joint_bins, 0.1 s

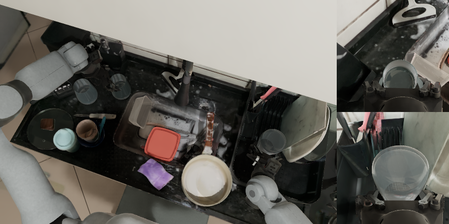R joints 34 12 -91 121 110 -4 50, 535 -340 65, 74 -11 -66, -14 -99 1, 89. L joints 114 49 -46 -74 -87 17 42, 588 351 101, 28 -32 -90, -76 -65 0, 77. Camera 127 -51 1164, 35 13 -93, 34 -94 0

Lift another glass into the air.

129 126 128 130 128 126 129 255 128 128 128 128 128 128 128 142
